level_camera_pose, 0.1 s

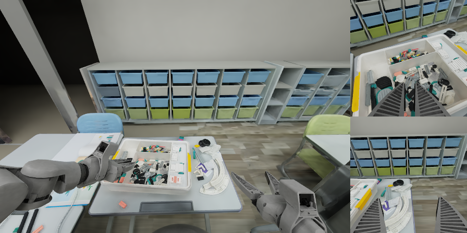R 282 454 287, -1 38 92, 100 0 1, 119. L -206 506 379, 28 70 66, 91 3 -41, 18. Base. Camera 666, 0 55 84, 100 0 0
R571613322499538592600500501119 L448626345528570566591503459018 B500500500

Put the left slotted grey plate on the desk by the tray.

L453629345529576558588504452018
